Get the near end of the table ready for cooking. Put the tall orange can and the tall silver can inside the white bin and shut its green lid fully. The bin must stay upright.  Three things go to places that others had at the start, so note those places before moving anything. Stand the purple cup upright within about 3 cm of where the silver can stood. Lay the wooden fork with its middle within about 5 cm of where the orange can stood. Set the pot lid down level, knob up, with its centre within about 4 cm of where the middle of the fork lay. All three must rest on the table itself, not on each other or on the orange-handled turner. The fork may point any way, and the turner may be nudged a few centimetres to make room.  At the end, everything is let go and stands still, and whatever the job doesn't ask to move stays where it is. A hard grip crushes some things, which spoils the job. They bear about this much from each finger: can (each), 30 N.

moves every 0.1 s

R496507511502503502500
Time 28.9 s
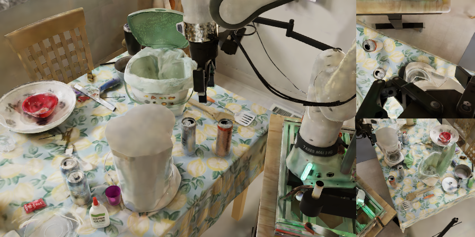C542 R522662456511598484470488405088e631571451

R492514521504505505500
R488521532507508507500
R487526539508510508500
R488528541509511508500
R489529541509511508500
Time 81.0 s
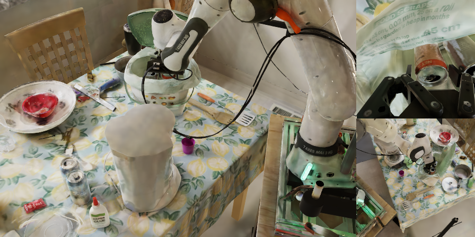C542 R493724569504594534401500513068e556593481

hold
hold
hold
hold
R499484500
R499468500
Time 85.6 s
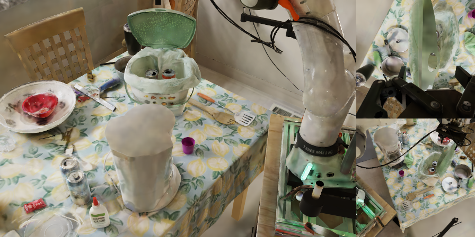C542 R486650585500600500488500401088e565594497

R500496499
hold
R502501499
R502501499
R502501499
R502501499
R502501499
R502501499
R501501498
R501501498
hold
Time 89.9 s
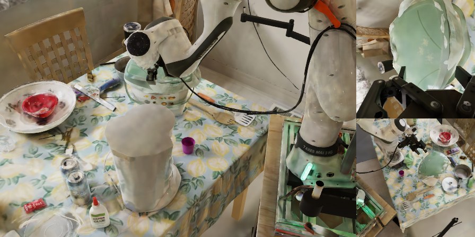C542 R482693544508569572491572431088e568580467

R497468500
R499481501
R500491502
R500495502
R499495502
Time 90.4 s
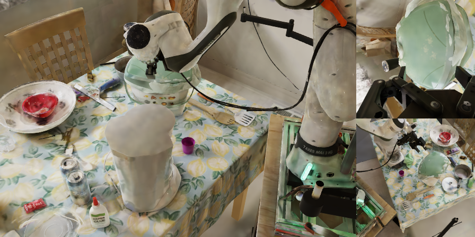C542 R482688543508569572491573432088e572578466

R498495502
R496495502
R495495502
R496496502
R497499502
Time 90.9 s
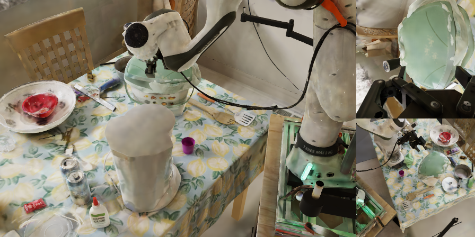C542 R482686544509568572491573432088e572578466

R498501501
R499502501
R499502501
R499502501
R499502501
R499502501
R499502501
R499502501
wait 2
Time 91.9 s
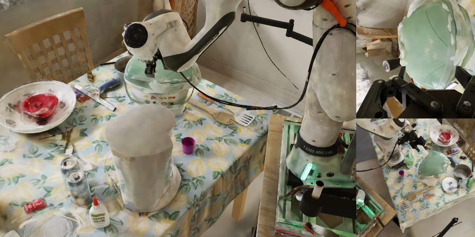C542 R481687544509568573492573432088e571578466

hold
hold
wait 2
R511507494497503503500
R521515488494505505500
R531522482491507508500
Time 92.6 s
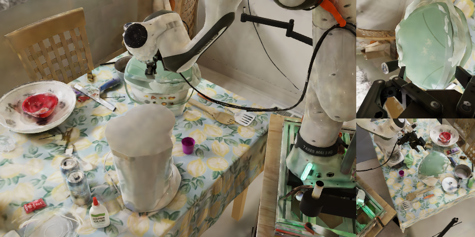C542 R483689543511570571489571431088e572578466

R538526478490507511500
R542527476488507513500
R545526476487507514500
R546526476486508515500
R546526477486509515500
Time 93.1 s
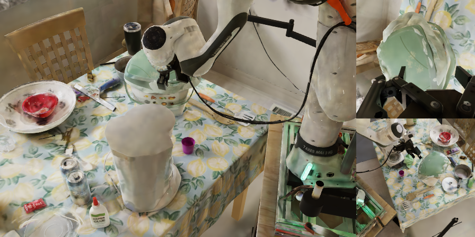C542 R496700537509579560474561425088e577576467

R545527479485509515460
R544528480485509516460
R543529483485510516463
R543529486484510516473
R541530489485510516483
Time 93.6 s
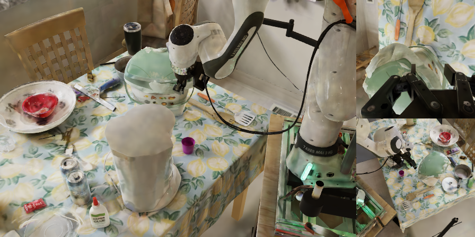C542 R510712535503589546457542420051e583574470

R540530492485510516493
R538530495487509514500
R535532499488508512500
R531534503490507511500
R529536507491506510500
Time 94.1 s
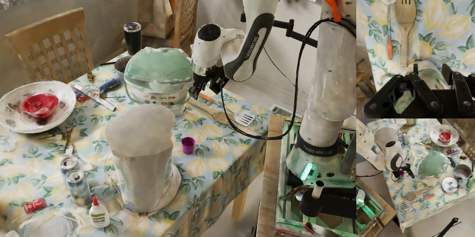C542 R523723538495594533443525421047e583576476

R527537511491505509500
R525537514491505509500
R523536518491504509500
R519533520492503509500
R510523515494501507500
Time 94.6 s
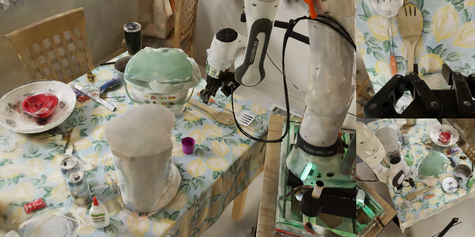C542 R535736546490596525436513424047e578582488

R505520515495501507500
R501517513496501507500
R500515513496501507500
R500512510497500506500
R500510508497500506500
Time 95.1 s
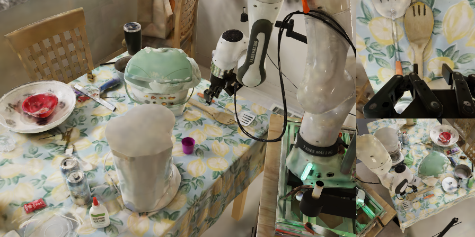C542 R538742553487597521433507426047e580587499

R499508506497500506500
R498506504498499505500
R498505504498499505500
R498505503498499505500
R497505502498499505500
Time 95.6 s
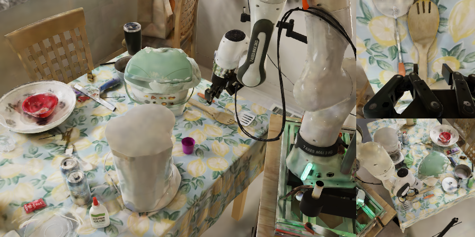C542 R539745556485597519431503427047e583590505

R499505503499499504500
R498503501499498504500
R497501498499498503500
R496499496500497503500
R497498496500497503500
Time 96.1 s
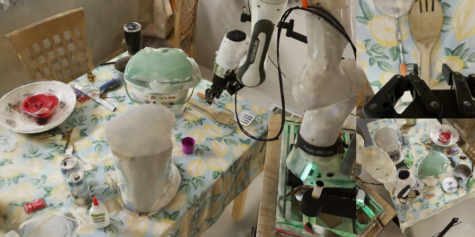C542 R539747558484597518431502428047e585591508

R497497495500497503500
R497497495500498503500
R498498496
R499499496
R500499496
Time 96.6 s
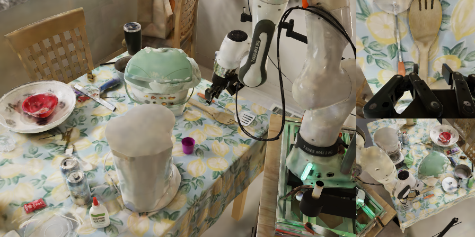C542 R538746558481597518433501426047e585592508

R501500496
R501499497
R501499498
hold
hold
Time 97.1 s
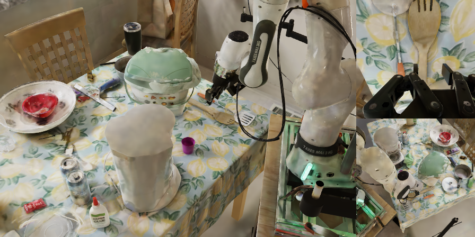C542 R539746557481597517432500426047e585592508

hold
hold
hold
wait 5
R496509504
R492520509
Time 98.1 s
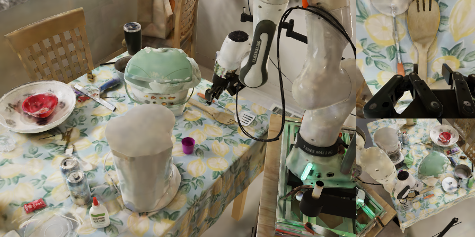C542 R539747557481597517432500427047e585592509

R488530513
R485539517
R484543518
R484543519
R486539518
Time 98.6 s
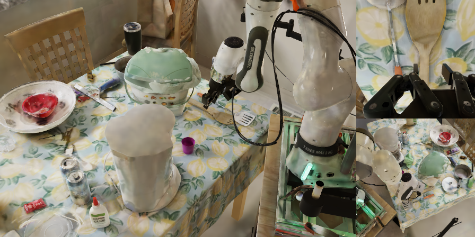C542 R536755560481597517432499427047e580599513

R487534517
R490525514
R492518511
R494513509
R495510507
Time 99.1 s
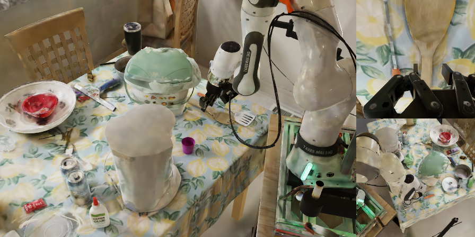C542 R534761562481597517432499427047e577605516

R496509506501500499460
R496509505501500499460
R497507503500500500460
R499505502500500500466
R501502501500500500476
